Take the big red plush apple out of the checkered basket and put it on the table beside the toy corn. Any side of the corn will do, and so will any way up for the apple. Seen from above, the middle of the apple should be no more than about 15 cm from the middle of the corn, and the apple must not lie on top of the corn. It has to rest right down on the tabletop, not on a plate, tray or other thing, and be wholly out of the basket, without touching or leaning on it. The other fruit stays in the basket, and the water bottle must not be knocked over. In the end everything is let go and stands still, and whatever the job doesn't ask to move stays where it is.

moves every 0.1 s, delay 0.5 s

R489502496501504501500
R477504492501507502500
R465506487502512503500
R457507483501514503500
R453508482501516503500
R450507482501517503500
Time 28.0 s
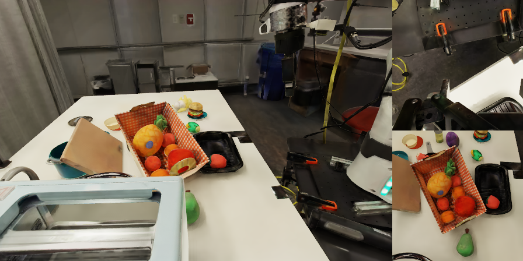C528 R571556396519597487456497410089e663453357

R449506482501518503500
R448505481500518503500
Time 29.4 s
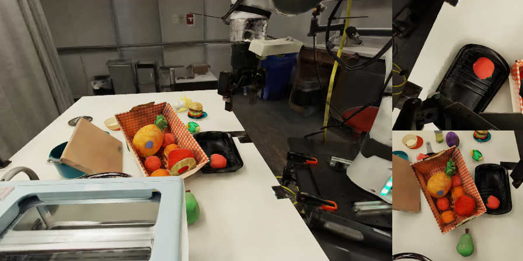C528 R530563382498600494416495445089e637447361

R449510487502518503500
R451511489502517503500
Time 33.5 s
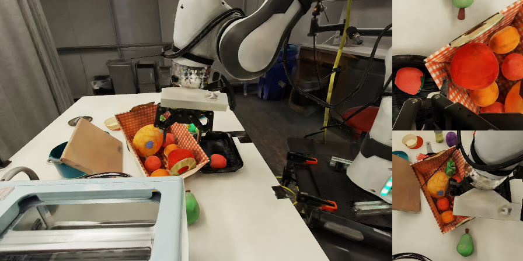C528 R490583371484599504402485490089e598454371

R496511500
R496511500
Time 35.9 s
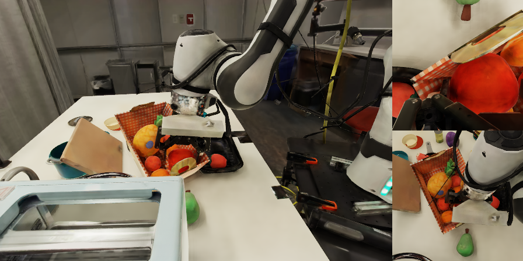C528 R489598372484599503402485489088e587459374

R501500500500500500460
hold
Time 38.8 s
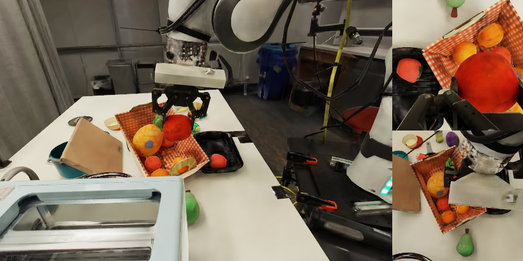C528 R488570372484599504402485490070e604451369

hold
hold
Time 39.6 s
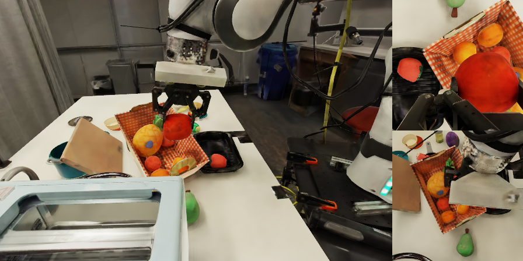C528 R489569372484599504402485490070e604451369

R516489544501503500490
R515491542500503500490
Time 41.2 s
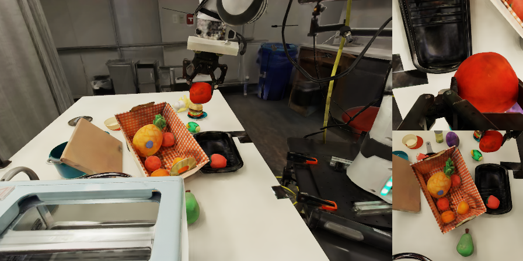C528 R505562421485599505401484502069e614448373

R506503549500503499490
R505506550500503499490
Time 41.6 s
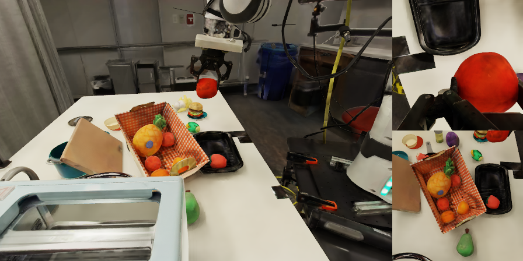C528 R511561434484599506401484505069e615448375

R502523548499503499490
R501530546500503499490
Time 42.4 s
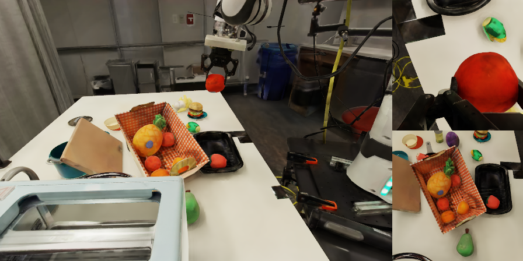C528 R520565457485599506402485512069e611450382

R493552512
R493548510
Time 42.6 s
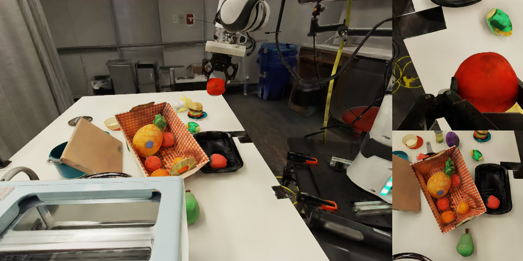C528 R521570461485599506402484514069e608452385

R493540509
R493534507
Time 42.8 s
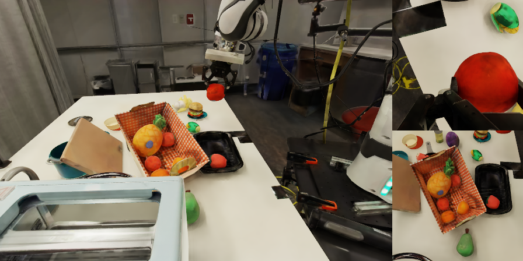C528 R521577463485599506402484515069e605454388

R492528507
R492524507
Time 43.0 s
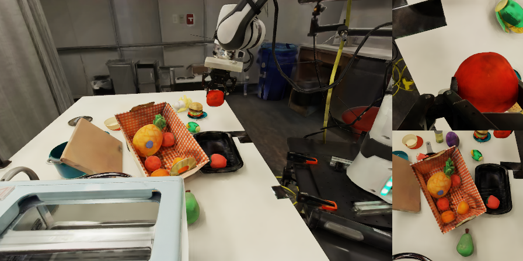C528 R521584464486599506402485516069e601456391

R492521507
R492520507
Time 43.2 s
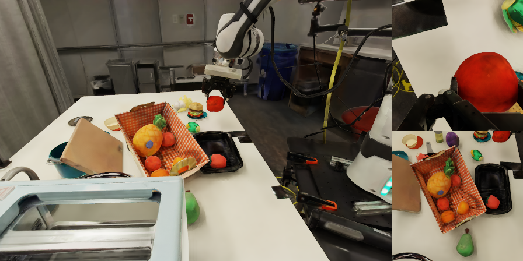C528 R521591464486599507402485516069e598458393

R492517507
R492516507
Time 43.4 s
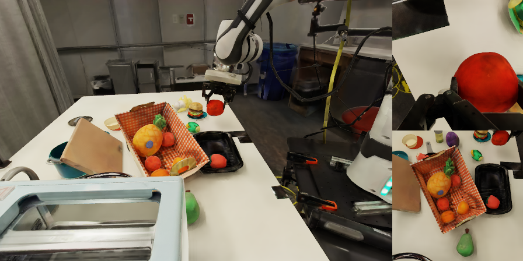C528 R521595464486599507402485516069e596460395

R492517508
R492518508
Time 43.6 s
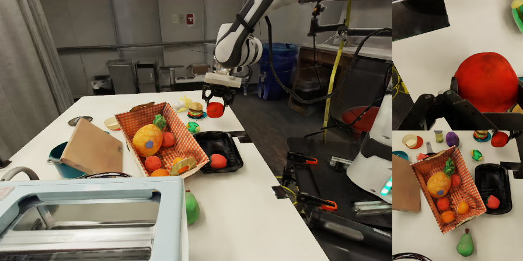C528 R521597464486599507402485516069e595460396

R492516508
R492514508
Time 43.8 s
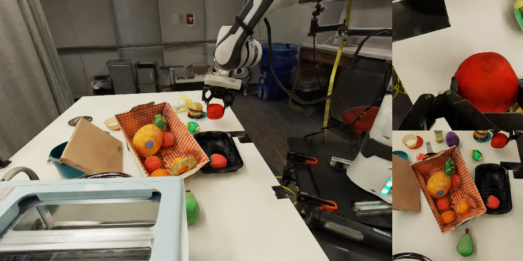C528 R521599464486599507402485516069e594461396

R492512508
R491510508
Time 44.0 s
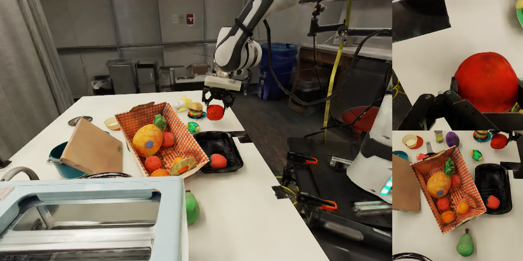C528 R521600464486599507402485516069e594462397

R493509507
R495507505
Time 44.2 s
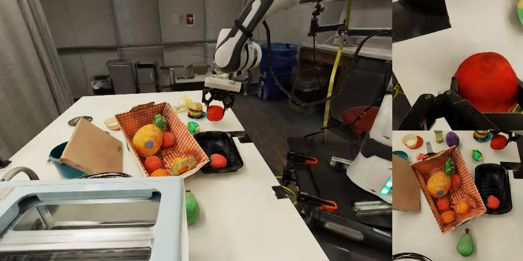C528 R522601464486599507402485516069e593462397

R497504502
R498501501
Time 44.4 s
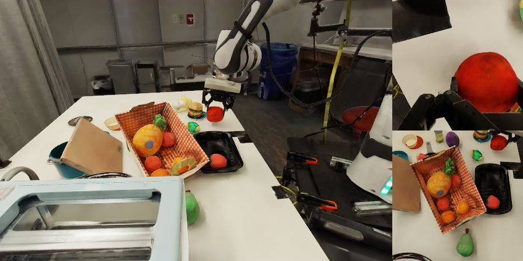C528 R521602464486599507402485516069e593463398

hold
hold
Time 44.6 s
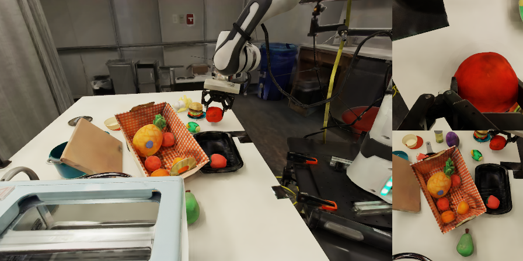C528 R520603465486599507402485516069e592463398

hold
hold
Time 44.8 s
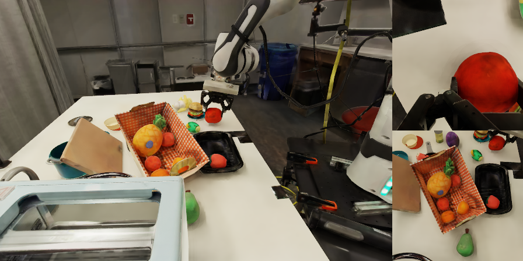C528 R520604466486599507402485515069e591464399

hold
hold
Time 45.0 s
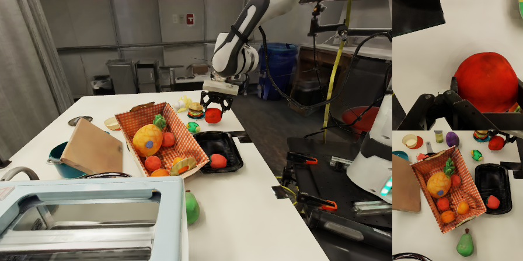C528 R519604466486599507402485515069e591465399

R501500499500500500520
R501500499500500500520
R501500499500500500520
R501500499500500500515
hold
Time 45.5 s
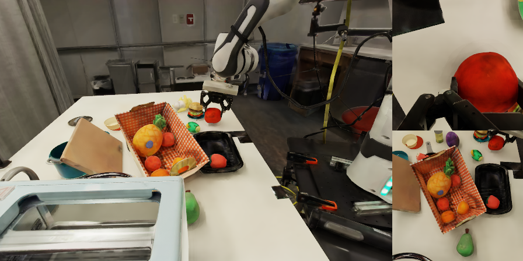C528 R519604466485599507402484515069e591465399

R501498500
R501498500
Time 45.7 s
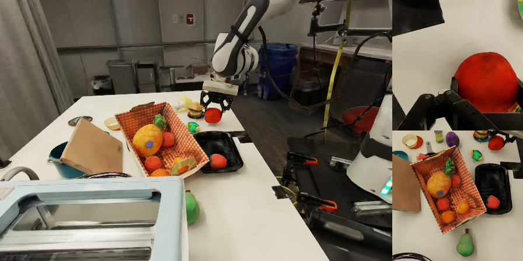C528 R519604466485599507402484515071e591465399

R501498500
R501498500
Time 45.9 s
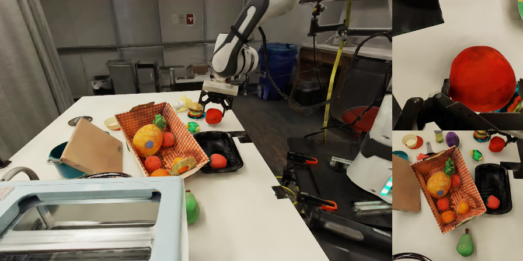C528 R519605466485599508402484515087e591465400

R501498500
R501498500
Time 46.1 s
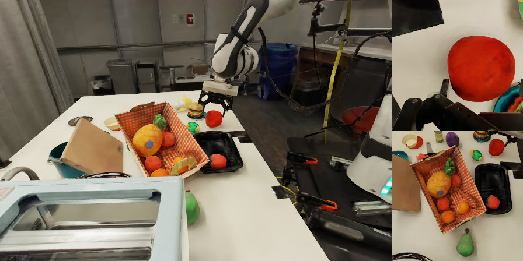C528 R519605466485599508402484515088e590465400

R501498500
R503489499
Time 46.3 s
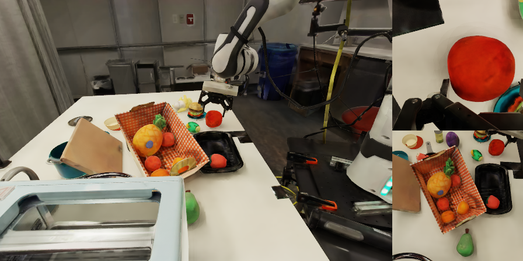C528 R519605466485599508402484515088e591465400

R504481498
R506465497
R510453495
R514442492
R517436490
R518441488
R519448487
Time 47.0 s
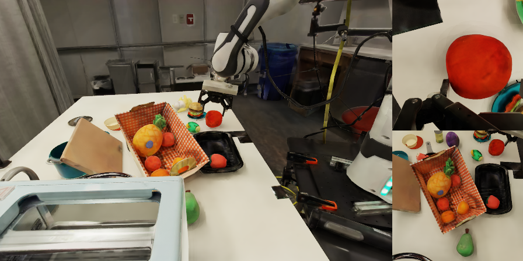C528 R519603467485598508403484515088e591464399

R516468489501500497500
R514485491501500497500
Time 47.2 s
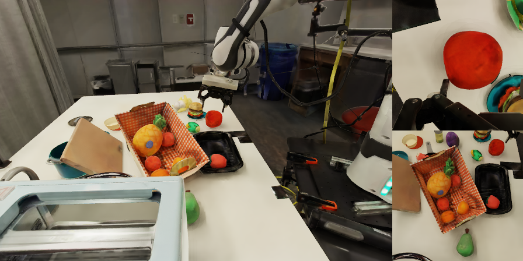C528 R518597467484598508403483516088e594462397

R511498493501501496500
R509504494501501496500
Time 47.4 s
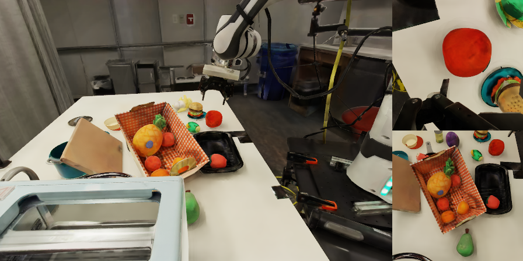C528 R519588467483598507403482516088e598458394

R508504495501501496500
R507502496501501497500
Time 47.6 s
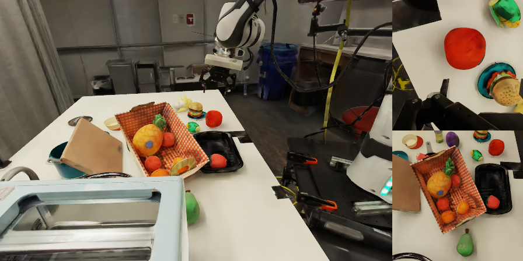C528 R520579466483598507403482515088e603455390

R505501497
R503499498
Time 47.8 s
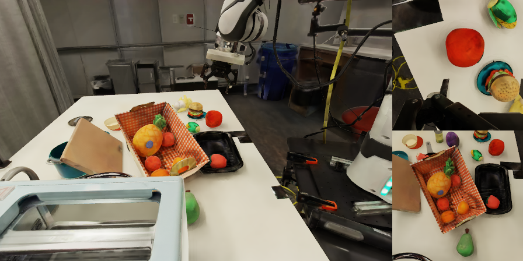C528 R521576465482598507403481515088e605454388

R502498499
R502498499
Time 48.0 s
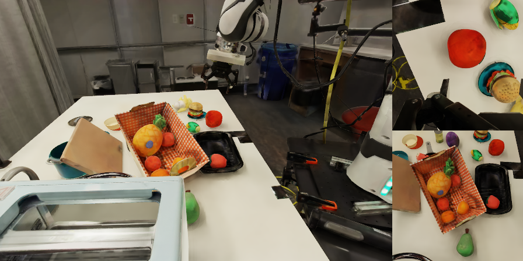C528 R522577465483598507403482514088e605453388

R501498499
R501498499
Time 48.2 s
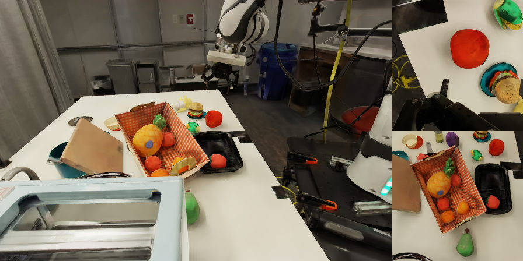C528 R523577464484599507402484515088e605453388

hold
hold
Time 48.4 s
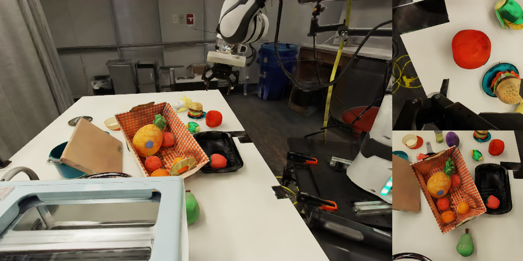C528 R523578464485599507402484515088e605453388

hold
hold
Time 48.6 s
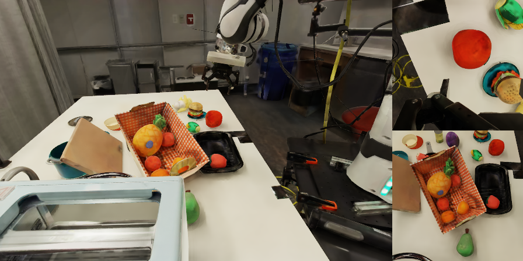C528 R523577464485599507402484515088e605453388

hold
hold
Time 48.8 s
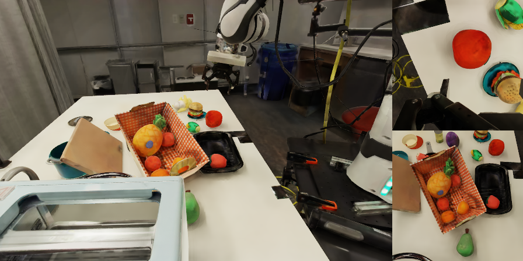C528 R523577464485599507402484515088e605453388

hold
hold
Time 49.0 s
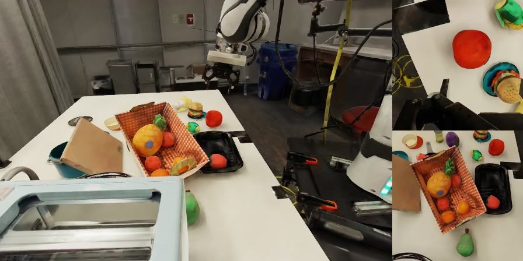C528 R523577464485599508402484515088e606453387

hold
hold
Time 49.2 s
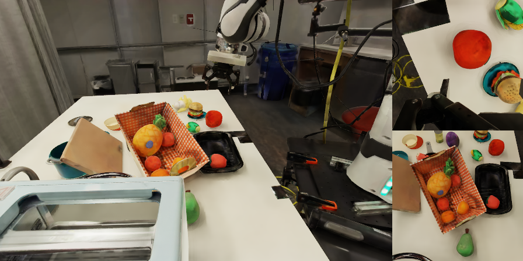C528 R524577464485599507402484515088e606453387

hold
hold
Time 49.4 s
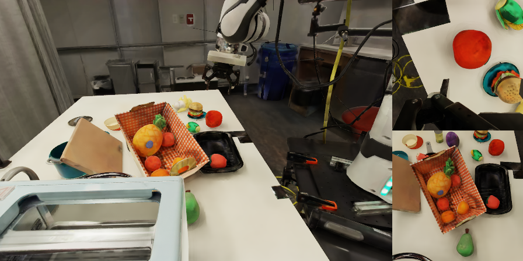C528 R524577464485599507402484515088e606453387

hold
hold
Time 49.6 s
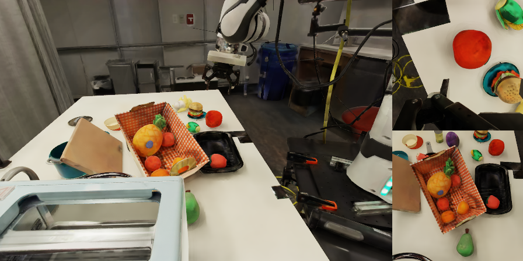C528 R524577464485599507402484515088e606453387

hold
hold
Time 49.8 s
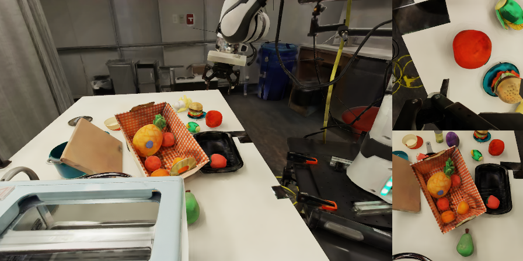C528 R524577464485599507402484515088e606453387

done
